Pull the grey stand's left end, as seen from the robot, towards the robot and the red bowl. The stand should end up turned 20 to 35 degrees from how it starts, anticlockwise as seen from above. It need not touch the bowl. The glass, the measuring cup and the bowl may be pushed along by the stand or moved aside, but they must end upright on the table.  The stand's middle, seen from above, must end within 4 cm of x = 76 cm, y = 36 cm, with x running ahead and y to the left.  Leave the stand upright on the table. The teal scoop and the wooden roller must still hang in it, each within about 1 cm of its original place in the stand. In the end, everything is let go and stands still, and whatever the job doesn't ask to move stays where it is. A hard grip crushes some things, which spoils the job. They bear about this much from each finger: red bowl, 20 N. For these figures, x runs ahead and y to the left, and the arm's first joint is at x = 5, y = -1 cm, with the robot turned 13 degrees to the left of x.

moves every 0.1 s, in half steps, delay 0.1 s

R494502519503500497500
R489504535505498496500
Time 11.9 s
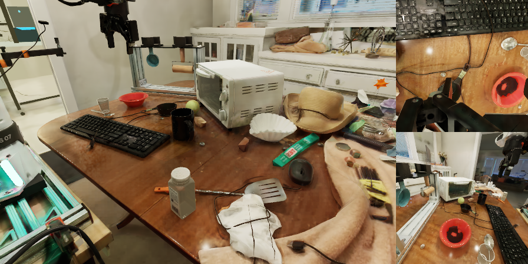C528 R435521442486598513417481552084e373419345

R472512590515496489500
R457520639521496482500
R442526672527494480500
R436530684527494480500
R441532685527494480500
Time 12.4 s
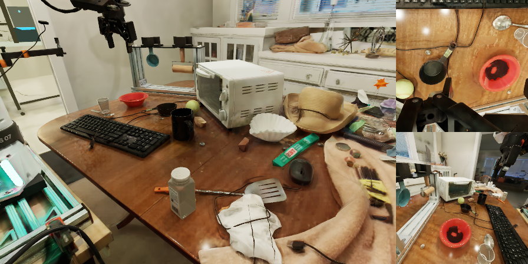C528 R429523461495597523413485547084e375418350

R446530688527496480500
R451526692530496481500
R453524698529494480500
R456524699529494480500
R453526702527494480500
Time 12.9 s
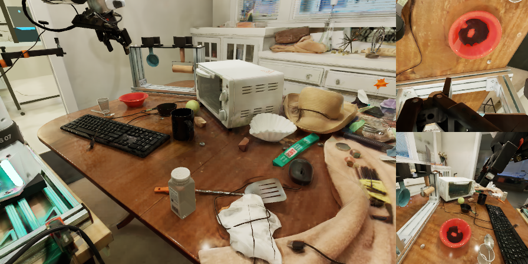C528 R417528493508591540409490540084e380419368

R453526702528494482500
R453526702528494482500
R460524685526494485500
R466520672525494485500
R474514646521496487500
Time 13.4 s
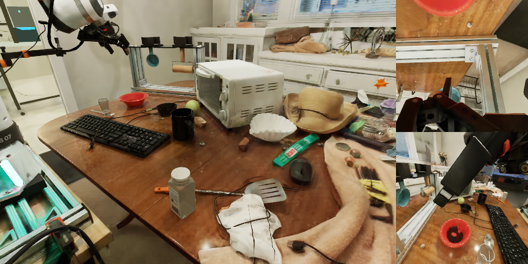C528 R406533524517582554406497535084e388426391

R480508627519496487500
R487502597516498490500
R492498575512498492500
R498494551509498495500
R503490535508498497500
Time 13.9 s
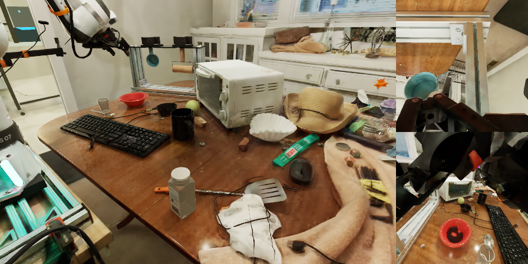C528 R402536542521576561406500533084e386433405

R504490524506498498500
R506490517
R503490514
R501492515
R502494512
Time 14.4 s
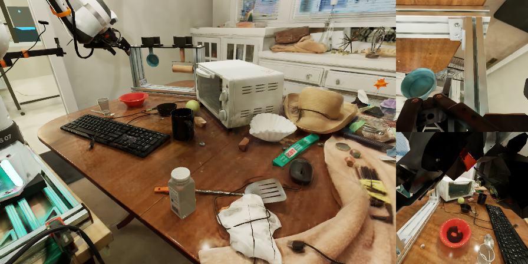C528 R402535543521575562405500533084e385434406

R501498510
R500500506
hold
hold
hold
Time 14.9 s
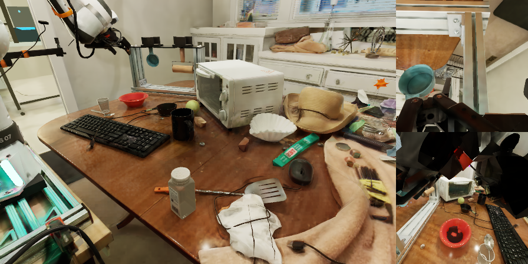C528 R402535545521575563405500532084e385435407

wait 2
R504506507
R510516518
R521536542
R530554564
R534568581
R535572591501502502500
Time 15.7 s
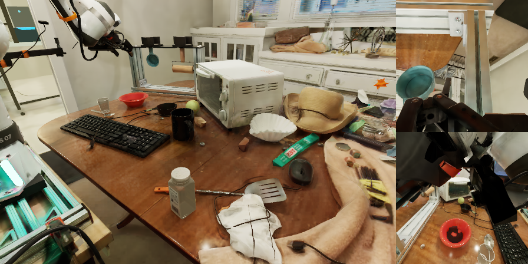C528 R405539549522574563406501533084e386439411

R527566586
R523554579
R514538561
R514522546
R510510528
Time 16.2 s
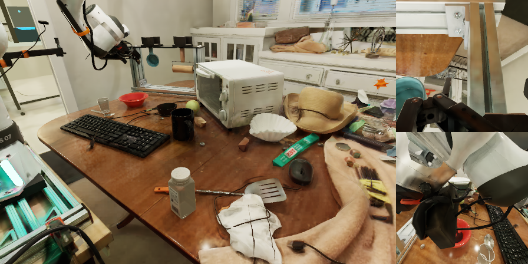C528 R409550561523574563406500534084e389451422

R508502516
R505500509
R504500505
R503500503
R504502501
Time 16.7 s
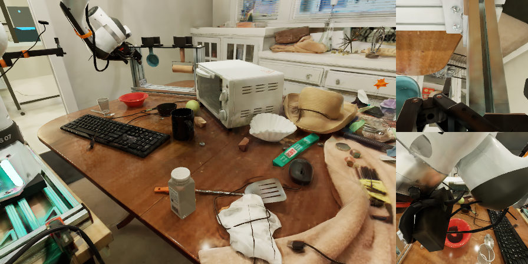C528 R410550564522574564406500533084e389454424

R504502499
R504502499
hold
hold
hold
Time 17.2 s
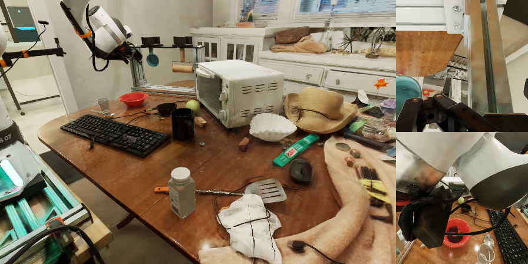C528 R410550564522574563406500533084e390454424

hold
hold
R500500500500500500460
R500500500500500500460
R500500500500500500460
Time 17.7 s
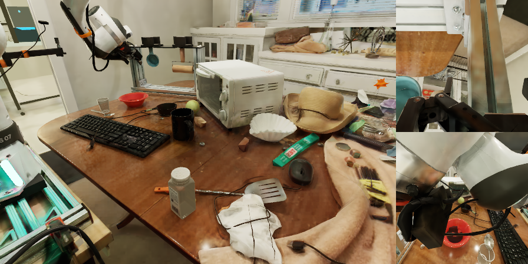C528 R410550564522575563406500533077e390454424

R500500500500500500460
R500500500500500500460
R498500501500498500460
R494498502500498500460
R494498502500498500460
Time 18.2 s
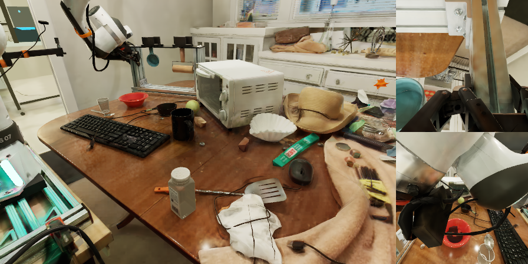C528 R411551564522575563406500534041e391454424

R494498502500498500460
R496498501500498500460
R496498501
R496498501
R496498501
R496498501
R499482498499494498490
R503468497499490498490
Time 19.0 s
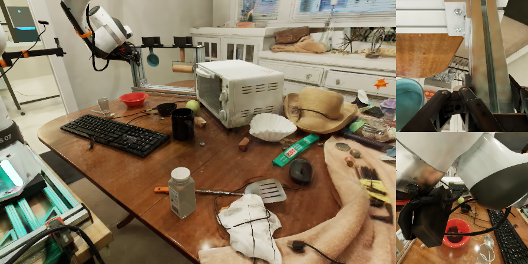C528 R411551564522575563406499534041e391454424

R512462492501484497490
R523454488501478497490
R535454484503476497490
R546456480503476497490
R556456479505478496490
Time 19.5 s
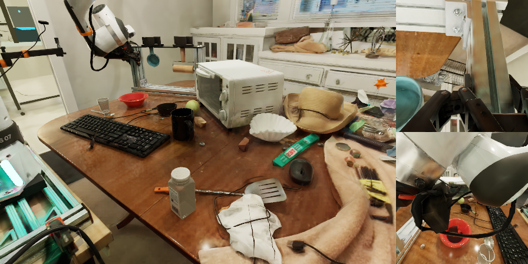C528 R411551563515577562403499524042e398454422

R562456479507480496490
R568456481509482497490
R566456484509484497490
R567456486509486497490
R564456489511488496490
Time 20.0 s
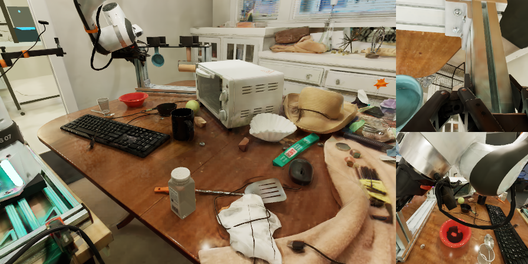C528 R418550559507578562401499513043e409454418

R552456493511492496490
R547458495512494498490
R540456495510494499490
R537456496510496499490
R537456496510496499490
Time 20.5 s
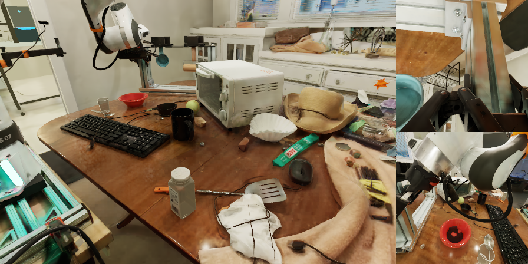C528 R424550556503578563400499507043e416454415

R534456499510498499490
R535456498509498497490
R535456497509498497490
R532456500509500497490
R528456501509500497490
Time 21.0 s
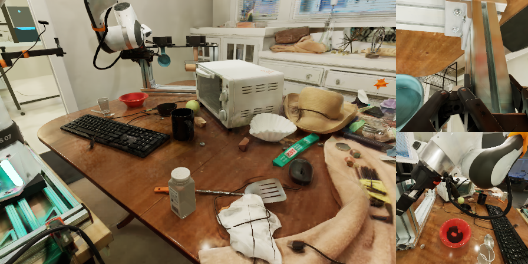C528 R426550555501577563400499503043e419455413

R525456504509502497490
R523456505510502499490
R523456505510502499490
R523456505510502499490
R521456506510502499490
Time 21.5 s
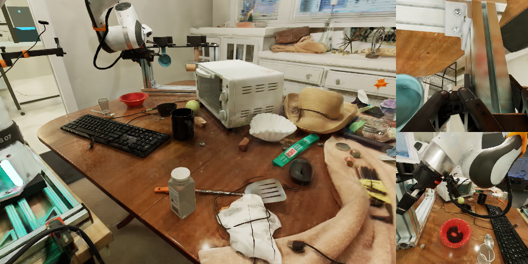C528 R427550554501577563400499503043e420455412

R518458509510504499490
R512458511510504499490
R508460510508502497490
R505462509508502497490
R505462509508502497490
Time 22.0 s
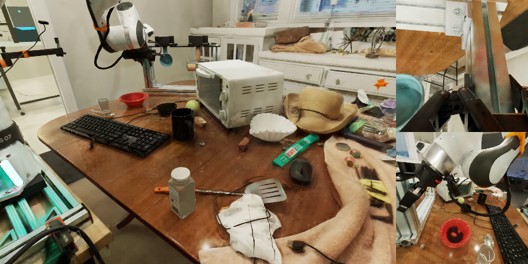C528 R429550554501577564400499503043e421455411

R503466508506502498490
R500472506
R498480505
R495484504
R492490503
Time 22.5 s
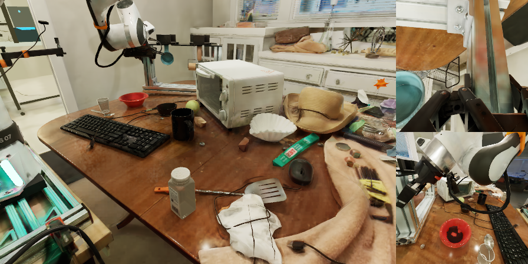C528 R431546555502575566400498505042e421454411

R492492503
R492492501
R492492501
R492494501
R490496501
R490500501
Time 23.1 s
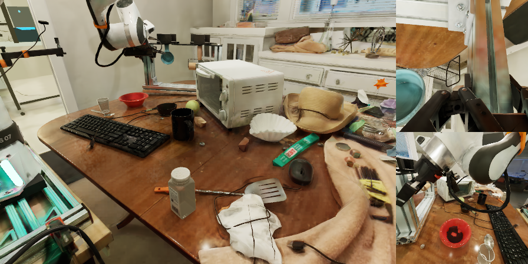C528 R431545555502575567400499505042e420453411

R490502501
R490500501
R492500501
R492500501
R494500500
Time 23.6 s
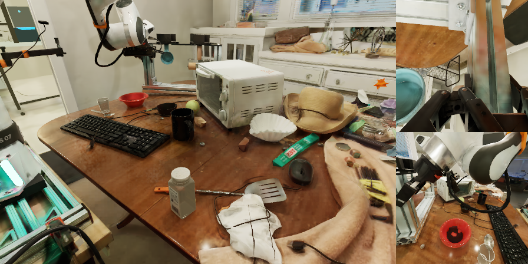C528 R431545555502575567400499505042e420453411

R496502499
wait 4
R508502499
R517502501
R528502501
R537504504
R547504490
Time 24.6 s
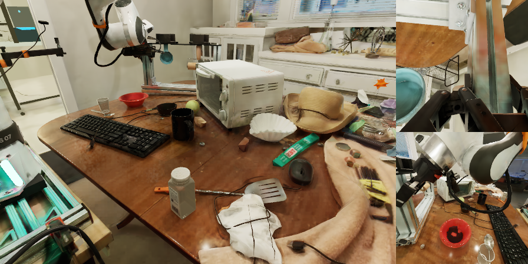C528 R430545555502575567400499504042e420453411

R556506479
R557510457499496498490
R559514438499494498490
R553514421499492498490
R547512410500490500490
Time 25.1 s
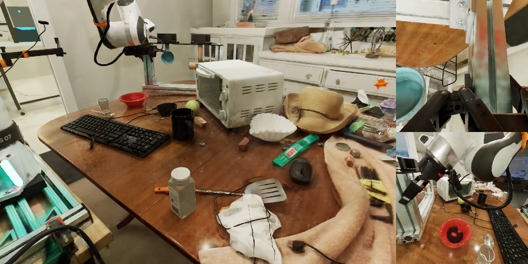C528 R432544552500575567400500500042e423452407

R536510407500490500490
R528508408501492502490
R520506411501492502490
R513502415501492502490
R504496425501494504490
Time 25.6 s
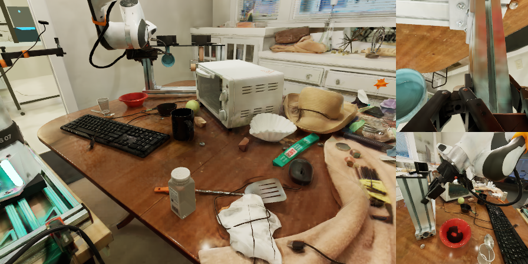C528 R434547538495575566400501490041e430449397

R494490434502494506490
R483488449504496505490
R471488459504496507490
R470488474504498507490
R466492482504500507490
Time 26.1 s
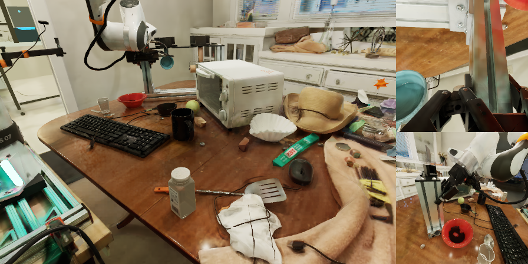C528 R433548528491576565401502484041e433447390

R465496489504500507490
R465498491504500507490
R468504494503500508490
R469510496502500506490
R472510497502500506490
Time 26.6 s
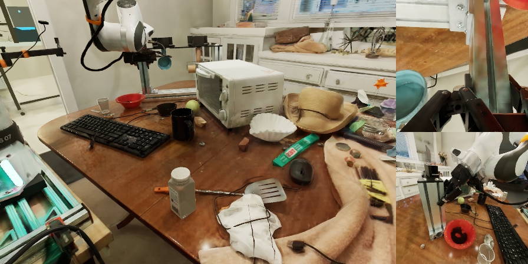C528 R431548526490576565401502483041e432446389

R473516496502500506490
R473522496502500506490
R476522498500500506490
R476522498500500506490
R476522498500500506490
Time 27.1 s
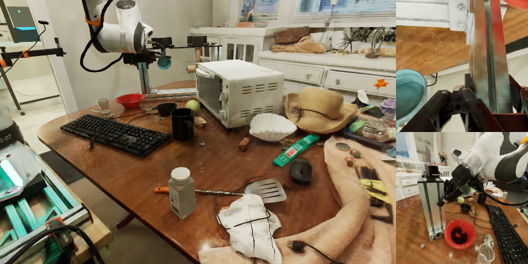C528 R430548526491575566402503483041e432446389

R476522498500500506490
R477522495498500507490
R477522495498500507490
R477522495498500507490
R477522495498500507490
R477522495498500507490
R489512498499500504540
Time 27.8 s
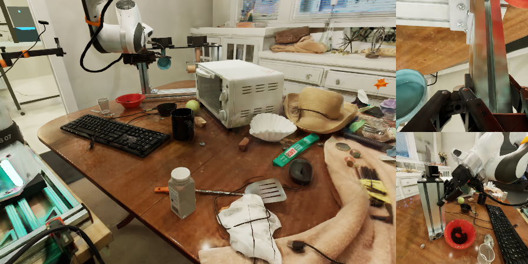C528 R430548526491574566401503483041e432446389

R500500500500500500540
R501486485500500500540
R502486463495502504535
R508476419491506510526
R519460382490508514517
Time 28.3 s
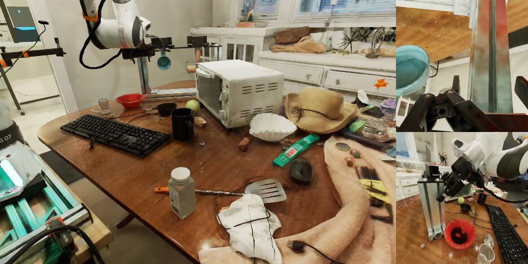C528 R429541527492572569402507482072e430443386

R525458382489508512508
R527470387487508511500
R516504416487508511500
R504524444487506513500
R502534463490504514500
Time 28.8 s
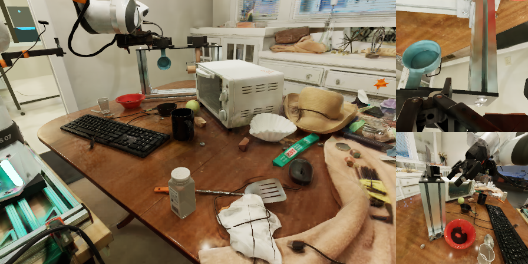C528 R432529513493572569402506484085e430436370

R504534473490504514500
R509530476490506514500
R511528477492506513500
R509522482493504511500
R503514490497502510500
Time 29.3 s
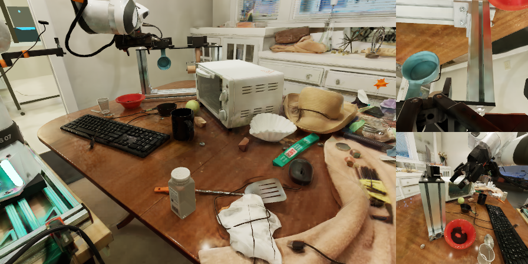C528 R432532510493574566401503485085e430436368

R497506497501500508500
R494502502
R495500504
R497500503
hold
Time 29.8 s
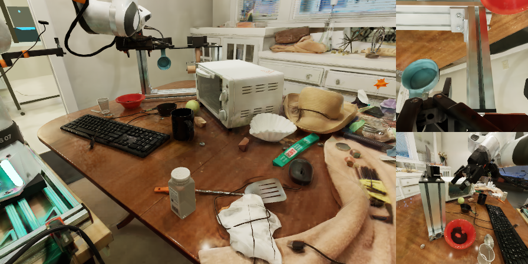C528 R432533509490574566401499486085e432438367

R503496501
R503496501
R504498501
R504498501
R504498501
R504498501
R504498501
R504498501
R504498501
R504498501
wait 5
